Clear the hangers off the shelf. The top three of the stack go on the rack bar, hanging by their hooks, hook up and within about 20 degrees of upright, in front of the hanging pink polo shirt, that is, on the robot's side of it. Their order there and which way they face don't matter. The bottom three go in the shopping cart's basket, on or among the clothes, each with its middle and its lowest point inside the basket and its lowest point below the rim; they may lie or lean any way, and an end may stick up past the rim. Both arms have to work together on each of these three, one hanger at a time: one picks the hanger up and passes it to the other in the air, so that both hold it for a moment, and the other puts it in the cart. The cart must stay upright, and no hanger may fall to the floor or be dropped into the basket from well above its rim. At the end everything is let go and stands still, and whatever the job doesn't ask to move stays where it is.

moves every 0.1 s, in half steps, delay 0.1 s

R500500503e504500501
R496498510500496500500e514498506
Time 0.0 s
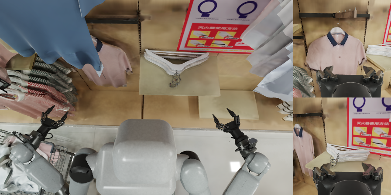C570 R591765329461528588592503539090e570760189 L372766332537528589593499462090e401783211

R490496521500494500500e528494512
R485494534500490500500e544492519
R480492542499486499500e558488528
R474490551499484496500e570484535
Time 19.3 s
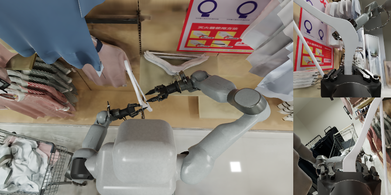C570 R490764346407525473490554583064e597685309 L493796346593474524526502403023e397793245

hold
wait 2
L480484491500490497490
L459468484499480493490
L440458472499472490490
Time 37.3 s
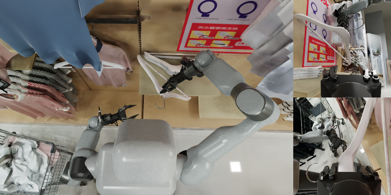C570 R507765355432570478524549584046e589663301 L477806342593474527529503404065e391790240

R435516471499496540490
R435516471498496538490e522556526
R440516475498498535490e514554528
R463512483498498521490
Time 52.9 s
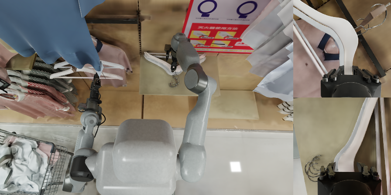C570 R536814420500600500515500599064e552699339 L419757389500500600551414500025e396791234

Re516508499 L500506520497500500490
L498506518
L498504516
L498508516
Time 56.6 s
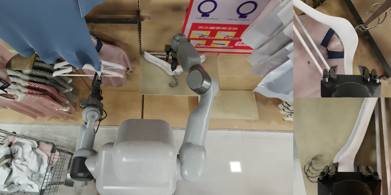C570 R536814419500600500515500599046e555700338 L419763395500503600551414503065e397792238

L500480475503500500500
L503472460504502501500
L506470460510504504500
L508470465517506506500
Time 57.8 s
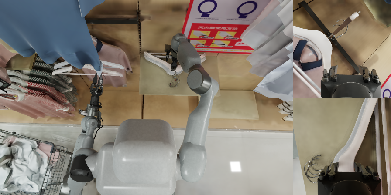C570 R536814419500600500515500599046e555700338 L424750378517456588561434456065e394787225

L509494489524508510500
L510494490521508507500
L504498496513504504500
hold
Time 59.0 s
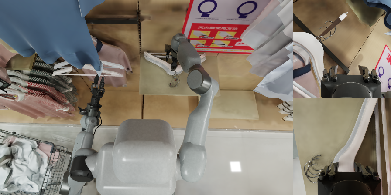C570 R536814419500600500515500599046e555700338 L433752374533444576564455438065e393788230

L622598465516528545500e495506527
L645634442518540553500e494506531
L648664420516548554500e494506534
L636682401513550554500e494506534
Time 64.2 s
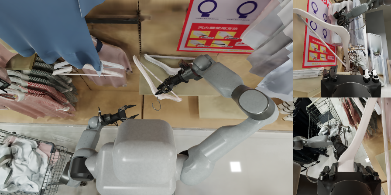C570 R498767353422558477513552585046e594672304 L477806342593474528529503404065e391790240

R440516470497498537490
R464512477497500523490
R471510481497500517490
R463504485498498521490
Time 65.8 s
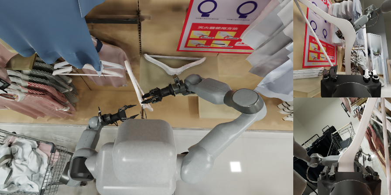C570 R481771344407526474492554584046e597691312 L477806342593474528529503404065e392790241

R496496501
R497496500
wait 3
L523484506503504497491
L544468513504508496491
L561456516504512496493
L563456516504510496500
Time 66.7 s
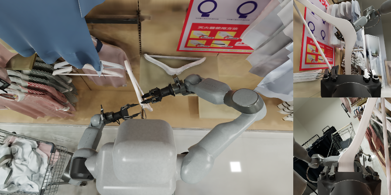C570 R481771344407526474491554584046e597691312 L486800344593472522524504403057e394792245

L542472512504506496500
L520488503
L508498503
L510498502
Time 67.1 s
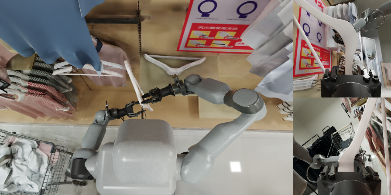C570 R481771344407526474491554584046e597691312 L490797345593470520523505403056e397794248

L513496502
L513496502
L511494500
L510494502
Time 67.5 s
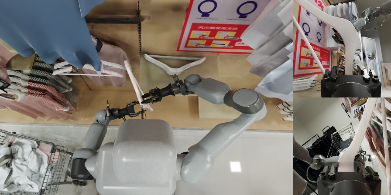C570 R481771344407526474491554584046e597691312 L491797346593470520523505403056e397794248

L510496502
L510496502
L510496502
L510496502
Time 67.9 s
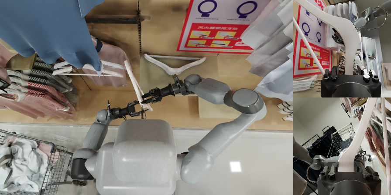C570 R481771344407526474491554584046e597691312 L493796346593470520523505403056e398794249

L508496500
L504498499
L503498500500502500460
L503498500500502500460
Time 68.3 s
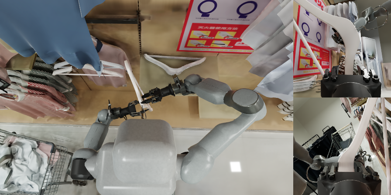C570 R481771344407526474491554584046e597691312 L494796346593471520522505403045e398794249

L501498499500500500460
L500500500500500500474
L500500500500500500476
L500500500500500500476
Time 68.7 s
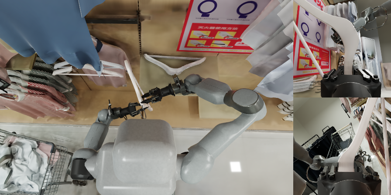C570 R481771344407526474492554584046e597691312 L494795346594470520522505403025e398794249

L500500500500500500476
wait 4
R500502500500500500520
R500500500500500500520
R500502500500500500517
R500502503500500500506
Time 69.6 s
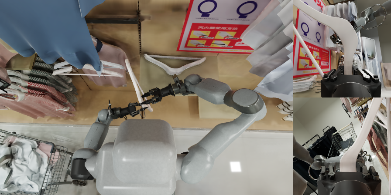C570 R481771343407526473491554583063e597691312 L494795346593470520522505403025e398794249

R500502503
R500502506
hold
R500500503
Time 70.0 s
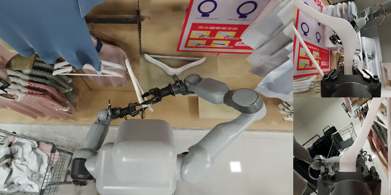C570 R481771344407526473491554583064e597690311 L494795346593470520522505403025e398794249

R501498501
R521484507
R539470512
R549468519
R548470518
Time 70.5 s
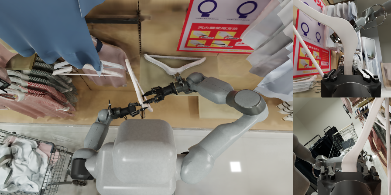C570 R487766345407525472490555583064e599689309 L494795346594470520522505403025e398794249

R528482512
R511494506
hold
hold
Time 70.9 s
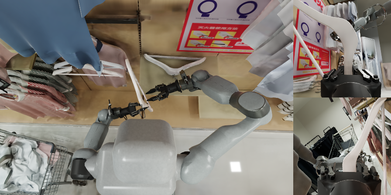C570 R490764347407525473491554584064e601688307 L494795346594470520522505403025e398794249

hold
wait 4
L479484493499490496490
L458468485497478494490
L440456475497470491490
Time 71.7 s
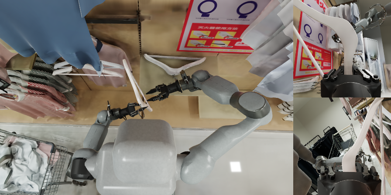C570 R490764347407526473491554583064e601688307 L490793346591469528530503405025e397792241

L431444469497466489490
L427442468496464490490
L428440467496464490490
L428438467497464489490
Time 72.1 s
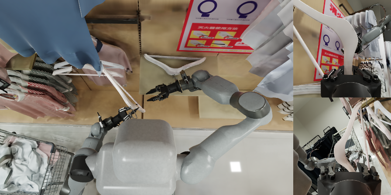C570 R490764347407526473491554583064e601688307 L475782340578464551554496416025e397785219

L428440467497466489490
L437448472497470491490e544452407
L447454477499472493490e546456421
L470472487499484496490
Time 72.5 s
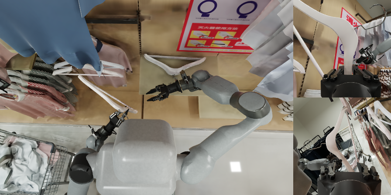C570 R490764347407526473491554583064e601688307 L461771335560460569572490431025e402776201

L493490493
hold
hold
hold
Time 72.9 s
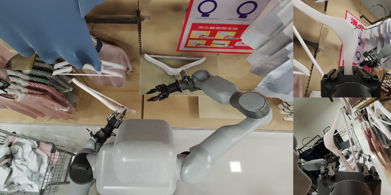C570 R490764347407526473491554583064e601688307 L460771334560460570572490432025e403774198

L491492508500498497490e499502501
L466474531496488487490e499504504
L434450559489478474490e498506507
L410436574485472464490e500510511
L393434579482470456490e500512514
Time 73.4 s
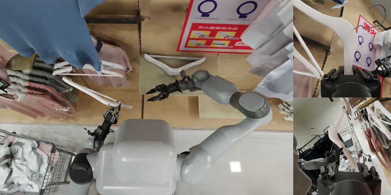C570 R490764347407526473491554583064e601688307 L447763345541458581578470445025e403774199

L389444575478472452490e500514517
L396458568474476450490e498514516
L413472557471480450490e498514516
L437486544471488456490e498512516
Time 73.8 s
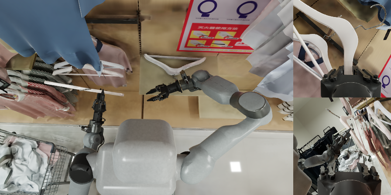C570 R490764347407526473491554583064e601688307 L424756361508468594568432471025e403777202

L463494531474494461490e500512514
L480498522478498469490e498510513
L496498513482502476490e500508511
L500496506490502487490e500504506
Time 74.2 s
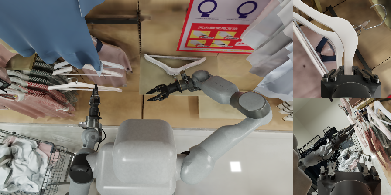C570 R490764347407526473491554583064e601688307 L418758366500486599549413488025e403779204

L501492501e500502503
hold
hold
hold
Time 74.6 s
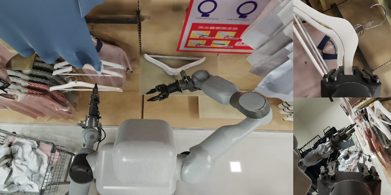C570 R490764347407526473491554583064e600688308 L418757366500487599547413488025e403779204

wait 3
R504514507502500493500e494496506
R522554526505498479500e479490521
R546602556509494458500e454484545
R572636586514492439500e430480563
R596646613518490427500e410480574
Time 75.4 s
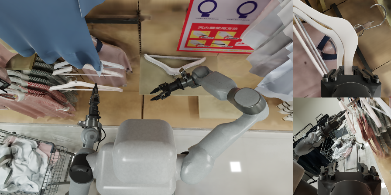C570 R500782356419551472502551586064e592686314 L418757366500487599547413488025e403779205

R620636637524488418500e394482575
R631604660529488416500e383486572
R625562674534488420500e379490565
R607520675535488427500e382494554
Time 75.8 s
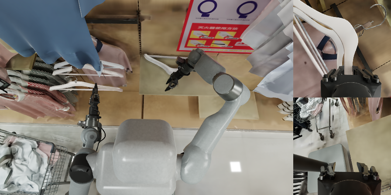C570 R531805391471595485520522596064e570682327 L418757366500487599547413488025e403779205

R581488661532490438500e395500541
R549472628526492455500e416502529
R523478581519494473500e446502516
R507492533509496489500e476502507
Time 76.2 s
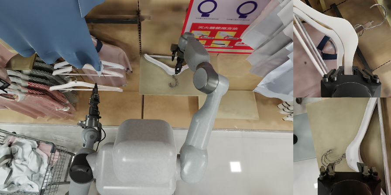C570 R541801412498600499519501598064e557682333 L418757366500487599547413488025e403779205

R500500506
hold
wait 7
R494512503 L500500506499498501490
R489522506 L500502511497498503490
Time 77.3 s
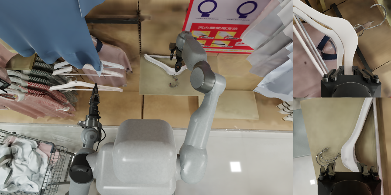C570 R541801414500600501518499598064e554683334 L418757366499487599548413489025e402780205

R483528505 L503502514494498503490
R482528507 L503502514494498503490e479506521
R483524505499502501500e501530510 L506498511497500503490e479504518
R484526504e504532510 L504500513496500501490
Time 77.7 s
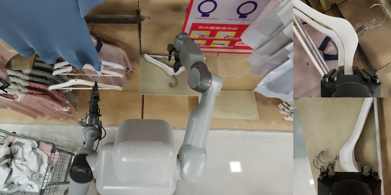C570 R539807415501600500519499598064e553687335 L418757369498490600550414492025e400781209

R482528504 L504502516496500501490
R487530504 L504500516496500501490
R486528505 L503504517494498503490
R486522503 L503502514
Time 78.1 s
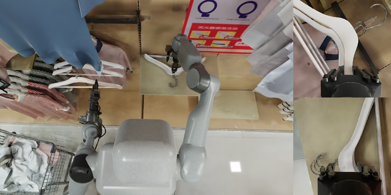C570 R537812416500600500519500598064e552692337 L418757373497494600551414496025e399784214

R490520501 L504500516497500500490
R493520501 L501504521494500500490
R494520500e511522503 L501504521
R493518498e513520502 L501504518496502499490
